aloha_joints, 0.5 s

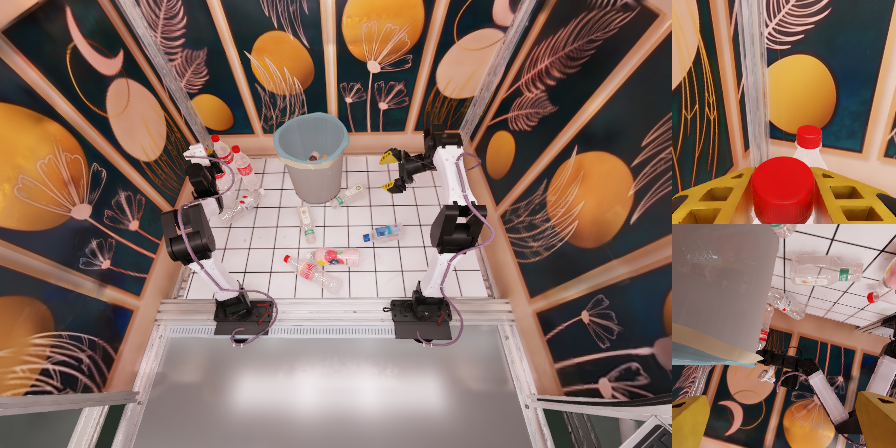R joints 0 107 109 -80 -56 86, 379 -178 285, 14 82 -55, -96 -1 -26, 81. L joints 18 103 58 49 0 0, 512 465 268, 95 30 6, 30 -96 0, 28. Camera -211 -42 954, 51 3 -86, 0 -100 -3
[0.312, 1.793, 1.007, 0.852, 0.004, -0.007, 0.29, -0.006, 1.860, 1.905, -1.403, -0.975, 1.499, 0.83]

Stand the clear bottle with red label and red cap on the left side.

[0.311, 1.850, 0.963, 0.902, 0.004, -0.010, 0.24, -0.006, 1.860, 1.905, -1.403, -0.975, 1.499, 0.83]
